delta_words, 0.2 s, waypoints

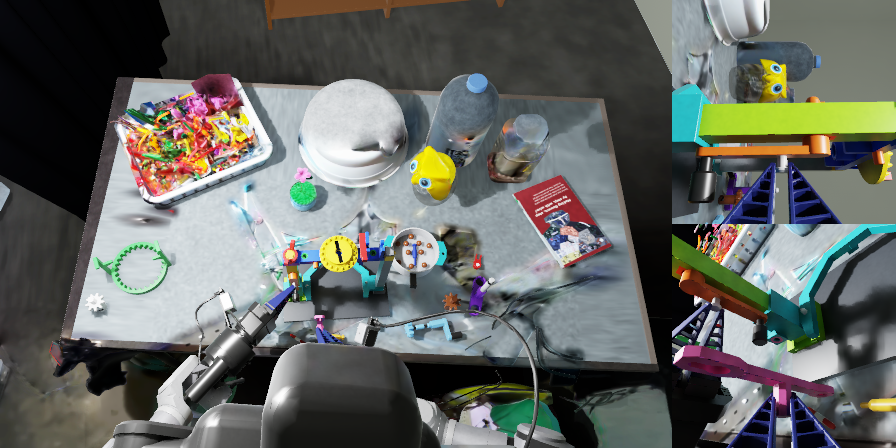R -10 1201 262, -47 43 77, 71 70 4, 12. L -81 1169 351, 62 -1 78, -2 -100 1, 11. Camera 1326, 2 91 40, 100 -2 0

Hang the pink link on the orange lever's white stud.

R right 0 tipaway 0 close 12 L tipaway 0 open 13
